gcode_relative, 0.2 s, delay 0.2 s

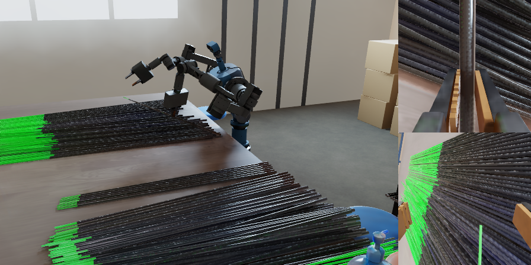R 699 -308 246, 82 -13 -56, -57 -34 -75, 68. L 481 247 158, 14 -28 -95, -88 -47 1, 9. Base. Camera 732 2211 770, -19 -92 -34, -98 20 0

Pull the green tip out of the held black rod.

T1 G91 G1 X3.1 Y22.3 Z-27.6 A1.5 B0.4 C0.9 S68.0
T2 G91 G1 X0.0 Y0.0 Z0.0 A0.0 B0.0 C0.0 S0.0
